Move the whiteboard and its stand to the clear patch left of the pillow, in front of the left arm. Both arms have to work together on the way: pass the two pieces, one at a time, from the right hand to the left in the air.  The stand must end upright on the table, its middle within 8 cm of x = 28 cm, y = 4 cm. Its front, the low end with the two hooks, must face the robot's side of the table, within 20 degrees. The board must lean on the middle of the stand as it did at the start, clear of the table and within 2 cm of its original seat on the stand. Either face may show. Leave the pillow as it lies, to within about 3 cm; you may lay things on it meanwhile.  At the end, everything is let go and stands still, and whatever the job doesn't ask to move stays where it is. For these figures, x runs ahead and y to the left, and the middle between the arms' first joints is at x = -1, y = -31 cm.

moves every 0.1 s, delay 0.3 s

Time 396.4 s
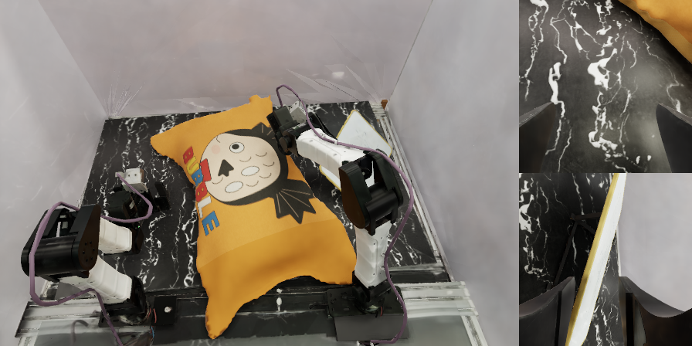C555 R551679403566542562559420492039 L408707378499533594600493504090

R500489503511509492500
R500488503511509492500
R500487504511508492500
R500488503510508492500
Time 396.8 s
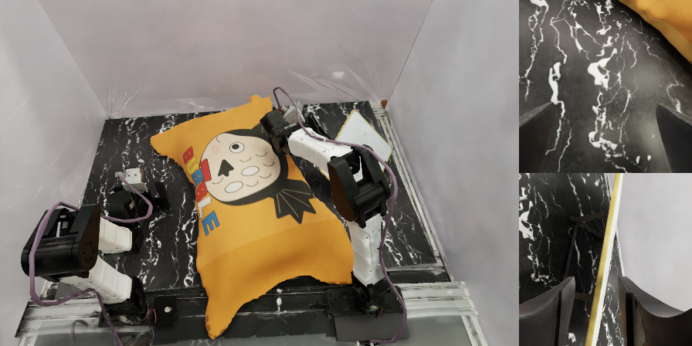C555 R549682404571537560556418485039 L408707378499533594600493504090

R501488502509507492500
R502485501509506492500
R503482501509505492500
R503480500509504493500
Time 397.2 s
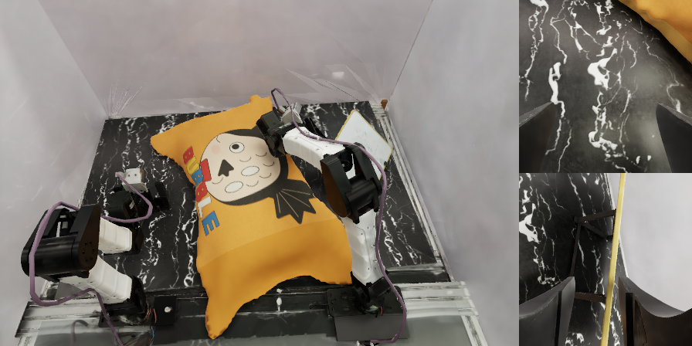C555 R548685405574535557554418480039 L408707378499533594600493504090

R503480501509503493500
R503481502508503493500
R503482502508503494500
R503484502507503495500
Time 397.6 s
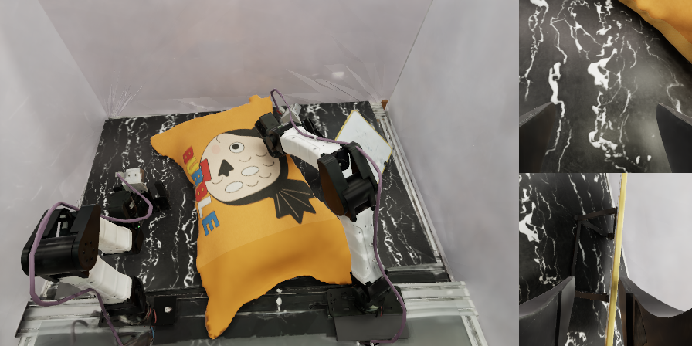C555 R548685405576534556553418479039 L408707378499533594600493504090

R503488501505502496500
R502493500503502497500
R501497499
hold
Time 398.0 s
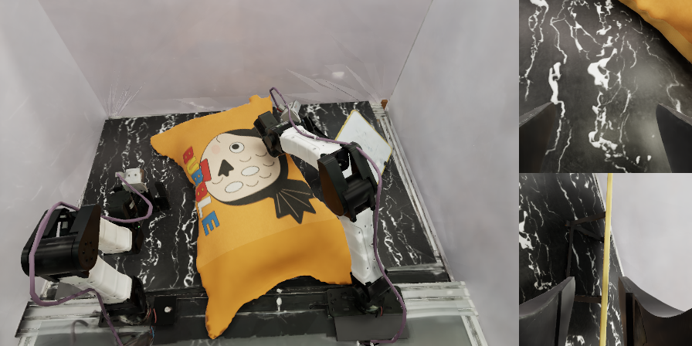C555 R548682406578528556549417473039 L408707378499533594600493504090

R500502499
R501504499
R500504500
R500503500
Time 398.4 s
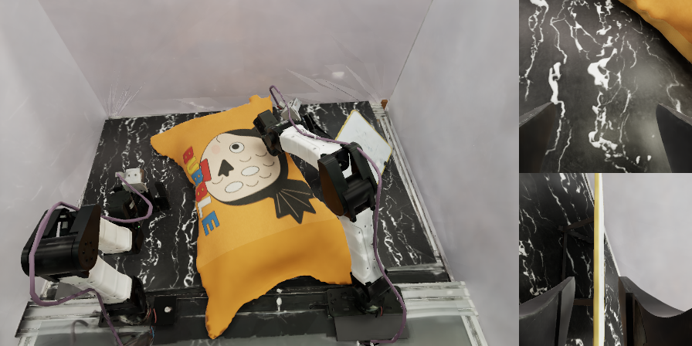C555 R548680406579525556548417470039 L408707378499533594600493504090

R500503500
hold
hold
hold
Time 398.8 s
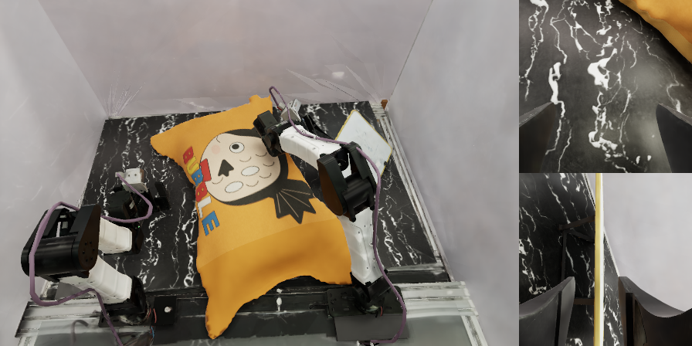C555 R549680406579525556547417471039 L408707378499533594600493504090

R508506497499501501500
R517512493497504502500
R522517491496505503500
R525520488496506503500
R525521487495505503500
R518516489495504503500
R513513491496503504500
